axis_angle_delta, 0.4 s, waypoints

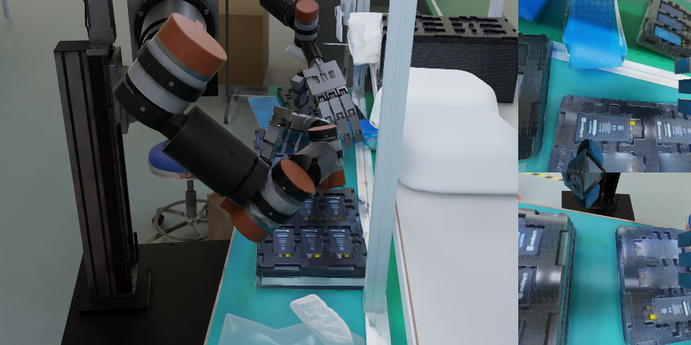R 304 -58 89, -32 -21 -92, -54 -76 36, 137, tips -101 -34 150, -160 -195 131, -132 -216 127, -103 -234 125. L 466 189 75, 24 24 -94, 59 -81 -6, 138, tips -104 38 147, -153 199 131, -124 218 129, -91 228 130. Base. Camera 115 -1582 872, 8 88 -47, 100 -9 0

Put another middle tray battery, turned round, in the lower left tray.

right position: 1.2 1.3 -0.3; gripper: 13.9; thumb: -0.1 -0.1 0.0; index: 0.1 0.1 0.1; middle: 0.1 0.1 0.1; ring: 0.0 0.0 0.0
left position: 0.6 0.2 -0.5; rotation: 0.19 -0.01 -0.98 4.1; gripper: 14.2; middle: 0.1 -0.1 0.1; ring: 0.0 -0.1 0.0
